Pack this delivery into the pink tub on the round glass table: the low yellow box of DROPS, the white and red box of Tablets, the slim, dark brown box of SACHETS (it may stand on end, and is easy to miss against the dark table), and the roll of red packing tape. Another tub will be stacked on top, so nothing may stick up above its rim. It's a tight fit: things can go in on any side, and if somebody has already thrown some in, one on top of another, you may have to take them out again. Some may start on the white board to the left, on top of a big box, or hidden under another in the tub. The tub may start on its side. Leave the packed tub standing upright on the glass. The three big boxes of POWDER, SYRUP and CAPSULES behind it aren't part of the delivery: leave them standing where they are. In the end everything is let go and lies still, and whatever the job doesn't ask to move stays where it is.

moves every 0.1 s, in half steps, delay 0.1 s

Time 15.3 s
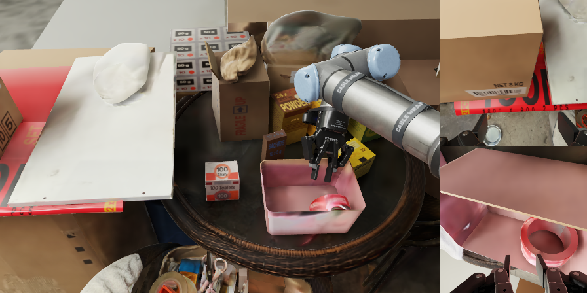C547 R559679392478567429594534503036 L367600349497587549600503500088

R502478504
R503490502
R502494501
hold
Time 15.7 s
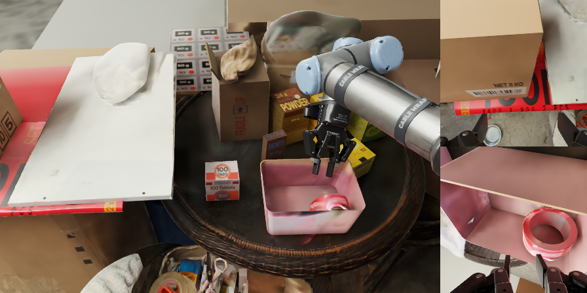C547 R559675393477567429594534503036 L367600349497587549600503500088

hold
hold
R500504500
R500504500
R500504500
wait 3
R486502502501510496540
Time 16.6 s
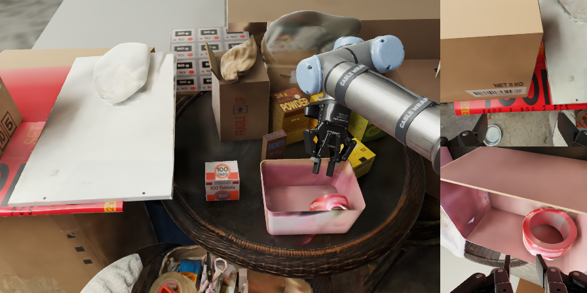C547 R559675393477567430594534503036 L367600349497587549600503500088

R472502507504518491540
R445500514507536480540
R421496518512550474540
R400496523515566466537
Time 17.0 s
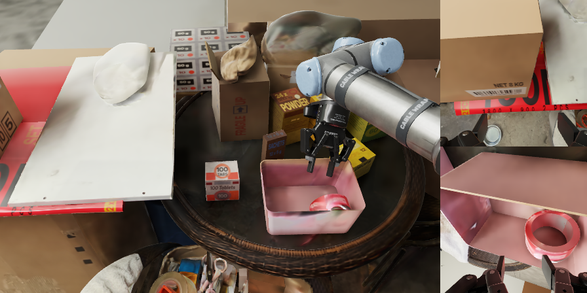C547 R557676394475569432595531496059 L367600349497587549600503500088

R388496526517576460520
R382494527520584457512
R380494527519588454512
R380492527521590456500
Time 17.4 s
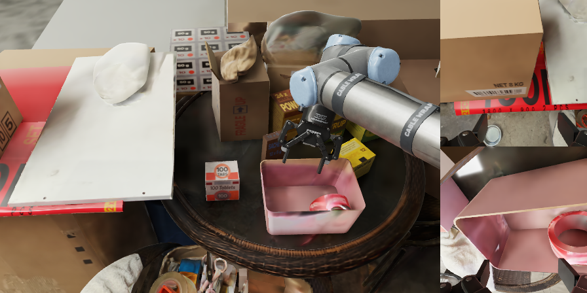C547 R544676397469578446594516470087 L367600349497587549600503500088

R381494528521592456500
R381494528521592456500
R381494528521592456500
R381494528521592456500
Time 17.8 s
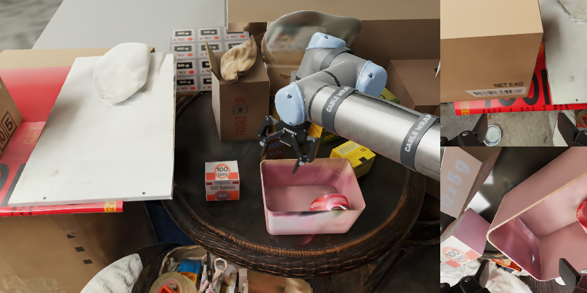C547 R530676400469588465578503438088 L367600349497587549600503500088

R381492528522592454500
R380492530522592454500
R377490530522592454500
R380494530521586456500
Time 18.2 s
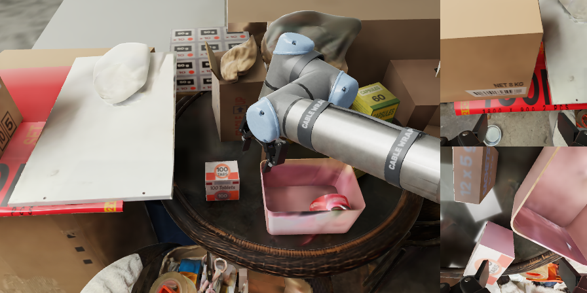C547 R515675404479597486545496411088 L367600349497587549600503500088

R384496528520582460500
R403496522515566466500
R420496517513554472500
R447498510509536482500
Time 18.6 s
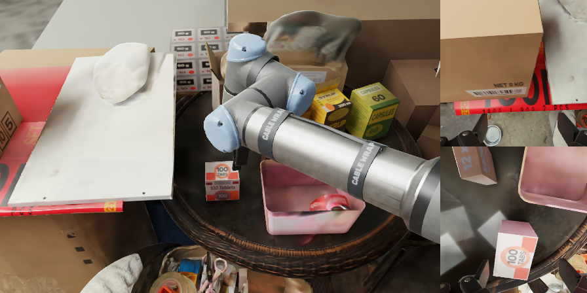C547 R503675407492600497517498401088 L367600349497587549600503500088

R466498505506522489500
R480500503504512495500
R490500500502506497500
R494500501
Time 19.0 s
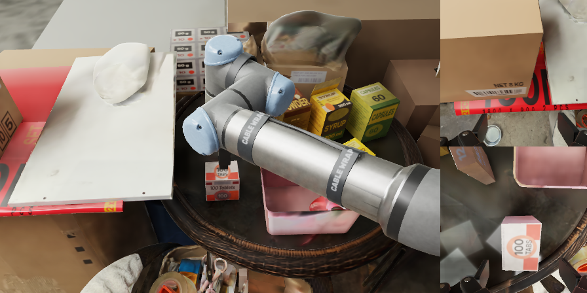C547 R498675408497600500505500400088 L367600349497587549600503500088

hold
hold
hold
hold
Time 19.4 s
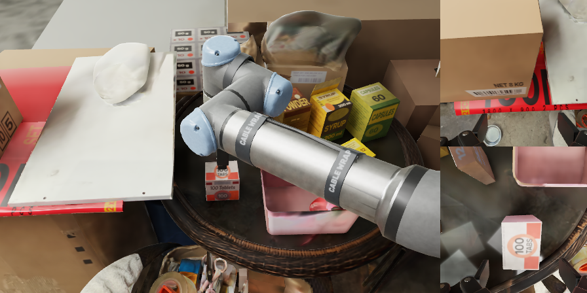C547 R498675408498600501504501400088 L367600349497587549600503500088

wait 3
R500518500498500499500
R500538500498500496500
R499560502498500493500
R499576502497502490500
R499582502499502492500
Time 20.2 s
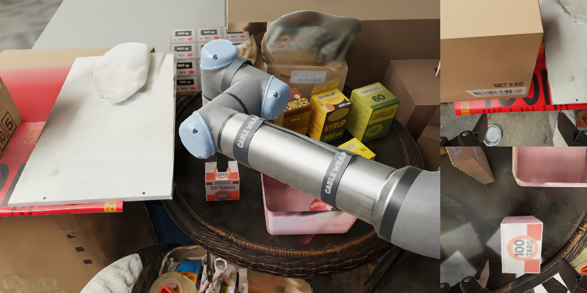C547 R498680408500600500504500400088 L367600349497587549600503500088

R499582502499502494500
R499570502
R500564500
R501552498
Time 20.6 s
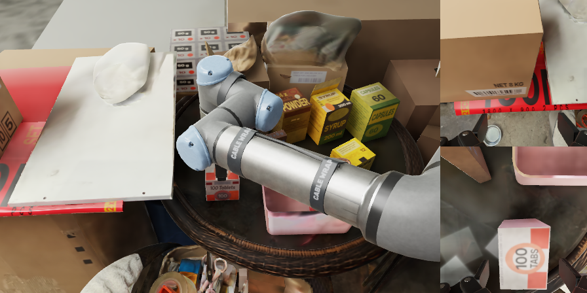C547 R497688409502600500504499400088 L367600349497587549600503500088

R501544498
R501532498
R500520500
R500512500500500500460
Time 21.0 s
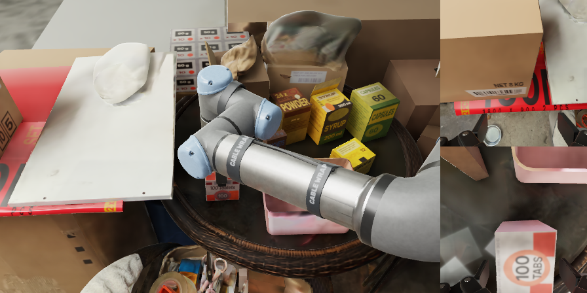C547 R497693408502600500504499400088 L367600349497587549600503500088

R500506500500500500460
R500504500500500500460
hold
R500502500500500500460
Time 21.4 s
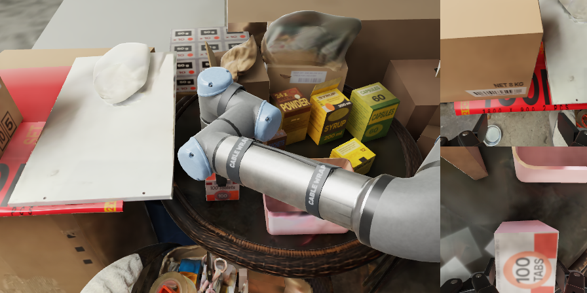C547 R497694409502600500504500400068 L367600349497587549600503500088

R501502498498500499460
R502496497498500499460
R502498497498500499460
R502498497498500499460
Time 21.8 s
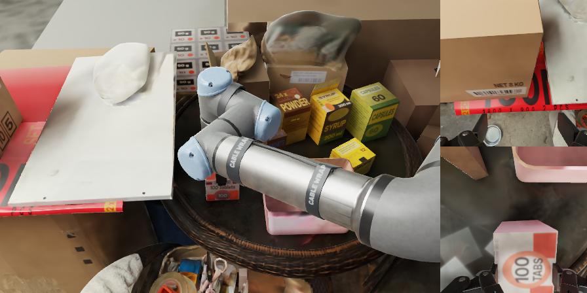C547 R497694408502600499504499400062 L367600349497587549600503500088

R501498498
hold
hold
R500478500
R500456500
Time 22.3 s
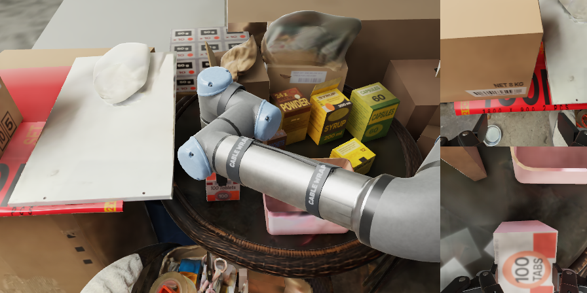C547 R498694408503600499504499400062 L367600349497587549600503500088

R499412502
R499372502
R500334503
R502310501502498501490
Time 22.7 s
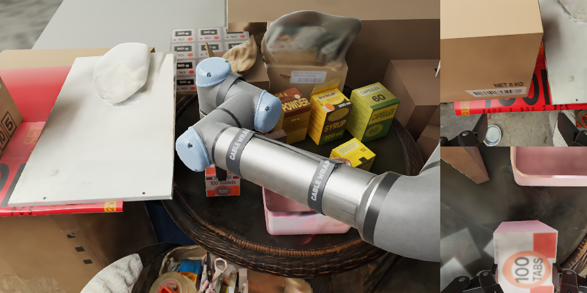C547 R498686408503600499504498400062 L367600349497587549600503500088

R534310495502480501490
R562318491502460501490
R600362487502436501490
R626406482502418501490
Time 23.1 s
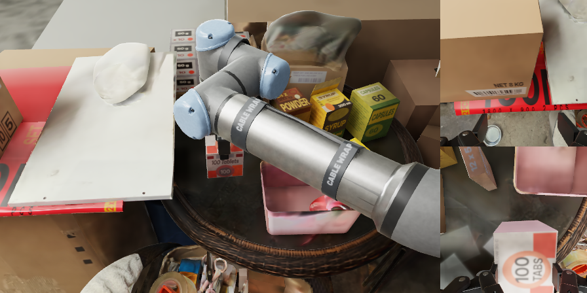C547 R502662408503600499514499401062 L367600349497587549600503500088

R643450480500406500490
R651478479500400500490
R653496480500396500490
R653504480502396501490
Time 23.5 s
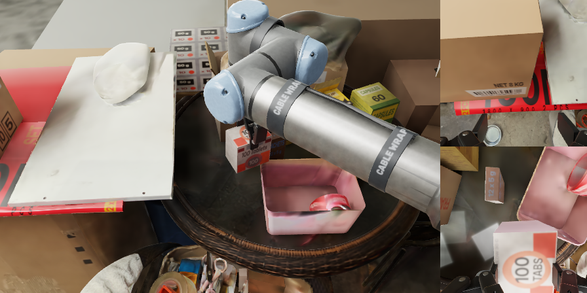C547 R518656405503600500551498414062 L367600349497587549600503500088

R653508480502394501490
R651510479502394501490
R654510478502394501490
R655512477500394500490
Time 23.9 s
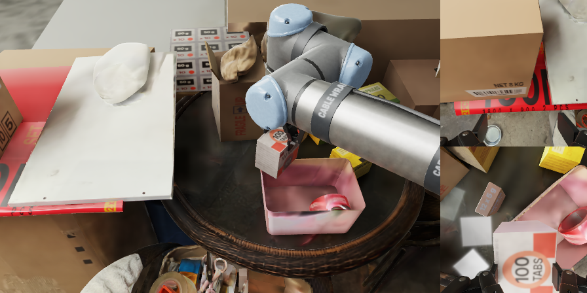C547 R534657403502600501580499440062 L367600349497587549600503500088

R651512479500398500490
R646510479500402500490
R622508481500420500490
R599506485502436501490
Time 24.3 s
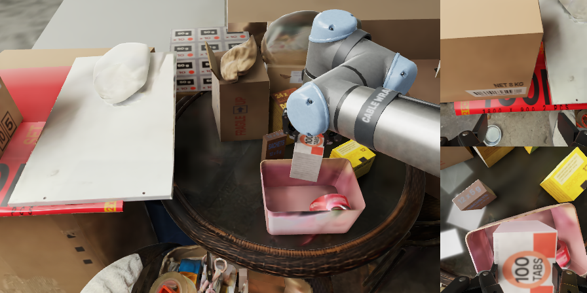C547 R552659401502600501598499478062 L367600349497587549600503500088

R567504490502458501490
R542500494502474501490
R522498497502486501490
R511498498500494500490
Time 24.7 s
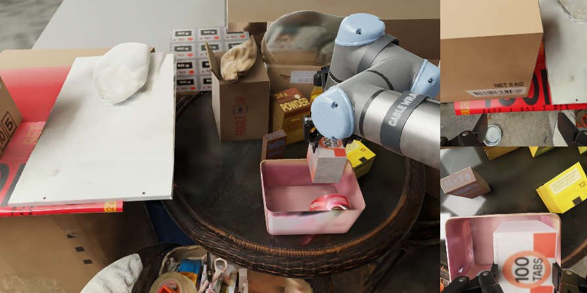C547 R562660399501600502600499499062 L367600349497587549600503500088

R506498499
R503498500
hold
hold
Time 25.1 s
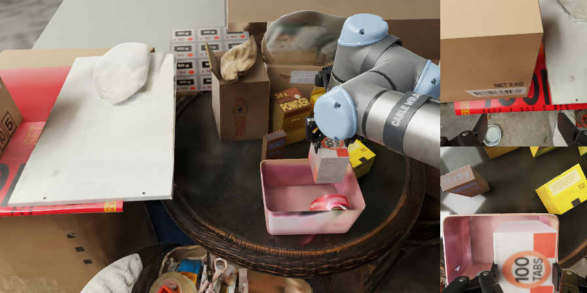C547 R563660399501600502600499501062 L367600349497587549600503500088

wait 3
R500510500502500501490
R500522500
R500534500
R500542500
R500546500
R500550500
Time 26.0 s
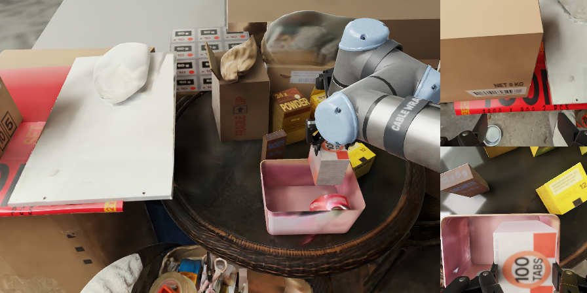C547 R563663399501600503600499501062 L367600349497587549600503500088

R500554500
R500558500
R500568500
R500576500
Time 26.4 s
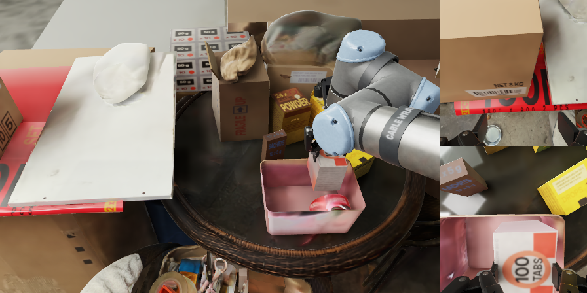C547 R563668399500600503600499501062 L367600349497587549600503500088

R501584498
R501588498
R501590498
R501590498
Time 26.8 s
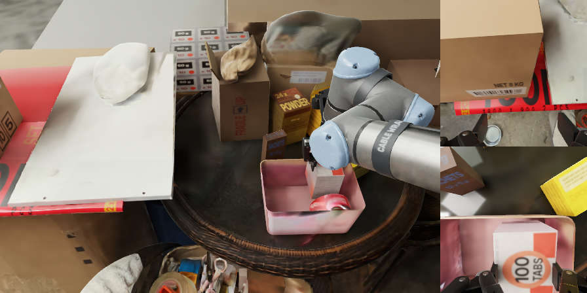C547 R563679399500600503600499501062 L367600349497587549600503500088

R501580498
R501570498
R501558498
R500550500
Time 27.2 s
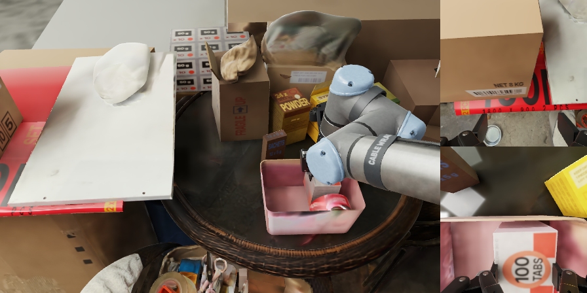C547 R563687399500600503600499501062 L367600349497587549600503500088

R500536500
R500524500
R500516500
R500510500
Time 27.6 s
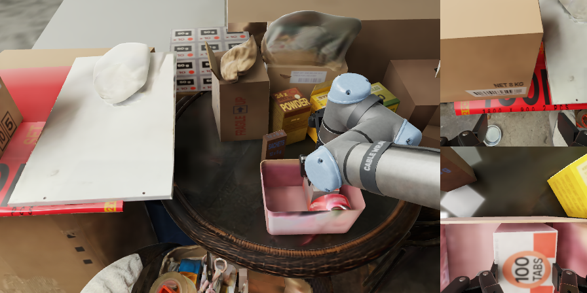C547 R563691399500600503600499501062 L367600349497587549600503500088

R500506500
hold
hold
hold
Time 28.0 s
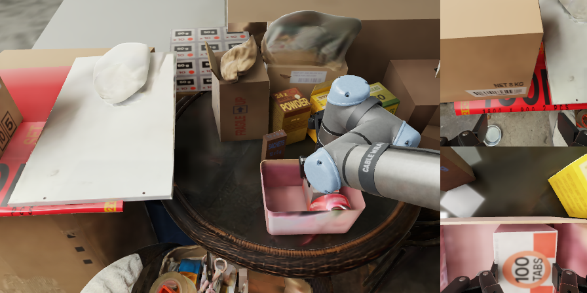C547 R563692399501600503600499501062 L367600349497587549600503500088

hold
hold
R500498500502500501514
R500498500502500501512
R500498500502500501512
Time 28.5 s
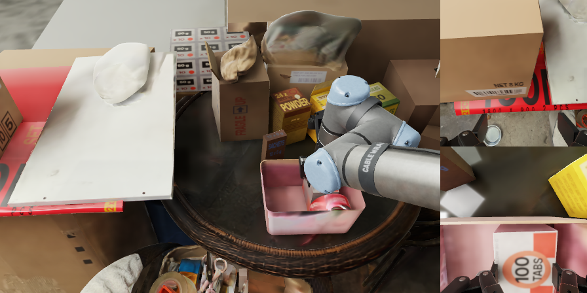C547 R563692399501600503600499501062 L367600349497587549600503500088

R500496500502500501512
R500482500500500500509
R500470500
R500448500
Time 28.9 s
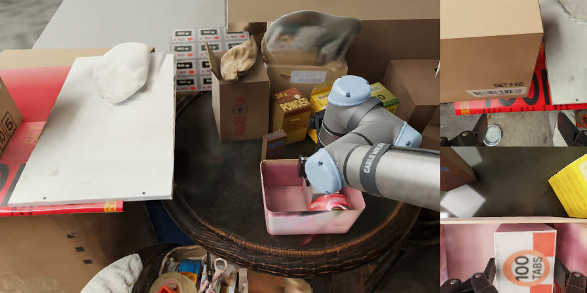C547 R563691398500600503600500501073 L367600349497587549600503500088

R500428500
R500428500
R500432500
R500452500
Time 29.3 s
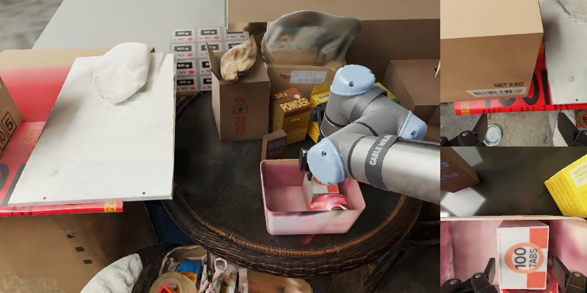C547 R563684398500600503600500501073 L367600349497587549600503500088

R499468502
R499482502
R499490502
R499496502
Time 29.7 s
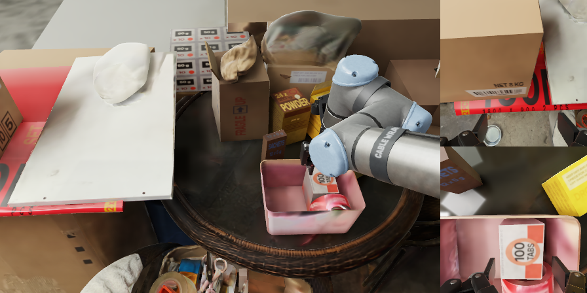C547 R563680399500600503600500501073 L367600349497587549600503500088

hold
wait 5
R503488502500504500500
R508474506500508500500
R526472525499528502514
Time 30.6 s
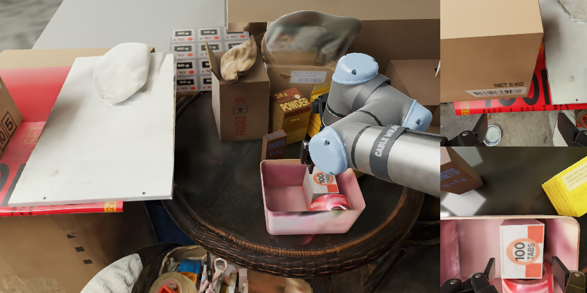C547 R563679399500600503600500501073 L367600349497587549600503500088

R546472542499546502514
R564482561499566502514
R578494573497580500514
R584502581497590500500
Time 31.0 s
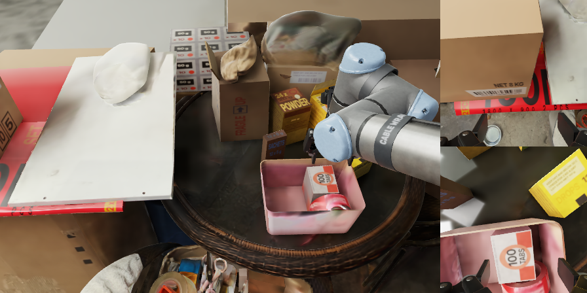C547 R569676404500600502598500481087 L367600349497587549600503500088

R588508586497596500500
R591510589497598500500
R591512589497598500500
R589512585497594500500
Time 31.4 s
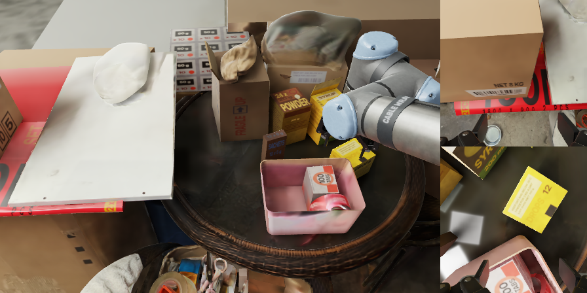C547 R578677413501600501586500449087 L367600349497587549600503500088

R583512580497588500500
R569510564497572500500
R556508552497558500500
R536506535499538502500
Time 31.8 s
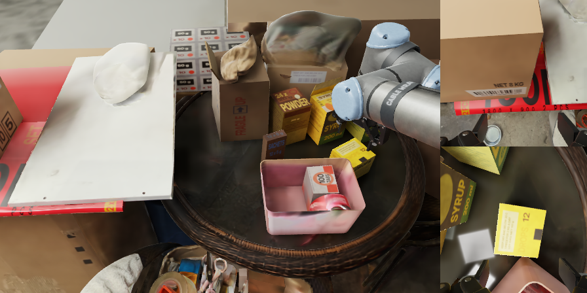C547 R588678423501600499562499421087 L367600349497587549600503500088

R523504522500524500500
R512502511500512500500
R506500505500506500500
R503500502
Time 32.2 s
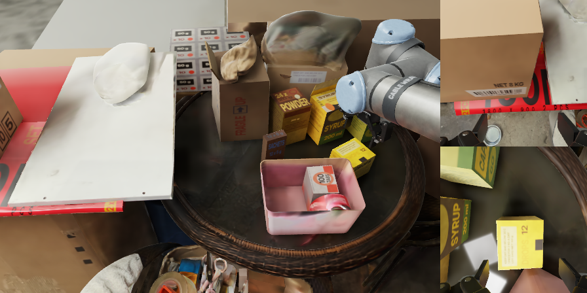C547 R591679426501600499551499414087 L367600349497587549600503500088

hold
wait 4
R500520500
R500538500502498501500
R502560501503498502500
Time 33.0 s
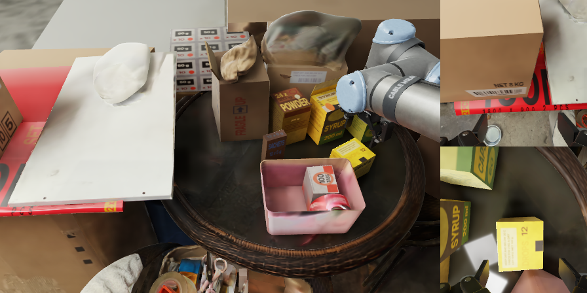C547 R591679426501600499551499414087 L367600349497587549600503500088

R503578500
R501584498
R501584498
R501574498
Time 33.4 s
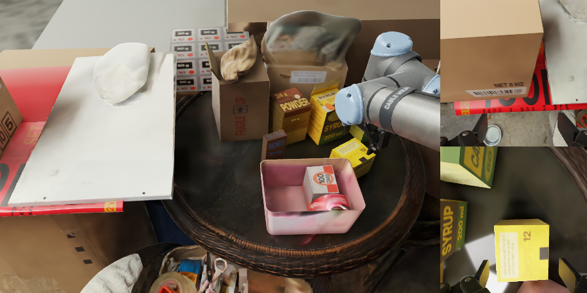C547 R592688427500600500551500414087 L367600349497587549600503500088

R500564500
R500552500
R500544500
R500532500
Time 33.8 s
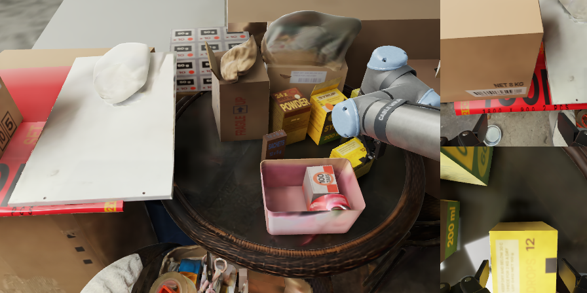C547 R592695427500600500551500414087 L367600349497587549600503500088

R500520497
R500512497502500501460
R500506497502500501460
R498504499502500501460
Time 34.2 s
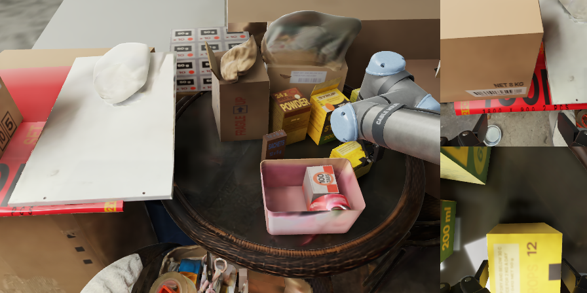C547 R592698426499600501551501414087 L367600349497587549600503500088

R500500500
R501502498500500500460
R501500498500500500460
R501500498500500500460
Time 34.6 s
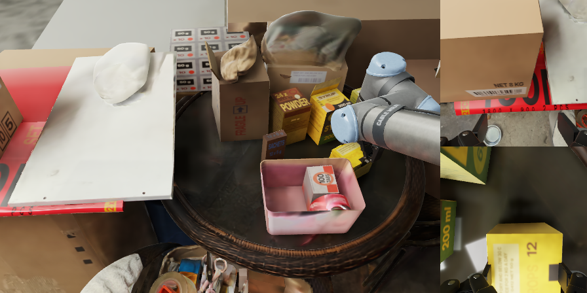C547 R592698427499600501551501414076 L367600349497587549600503500088

hold
R501478498
R501456498
R501410498
R499364502
R499326502
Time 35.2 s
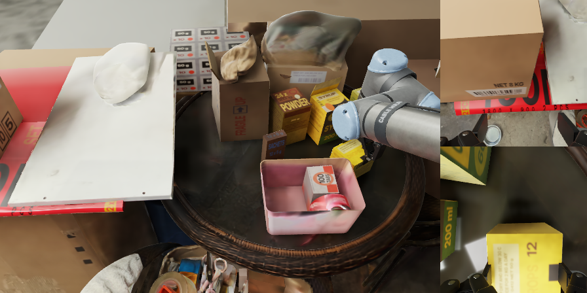C547 R592694426499600501551501414076 L367600349497587549600503500088

R499302502
R478296486500504500490
R459296472500510500490
R416348442500524500490
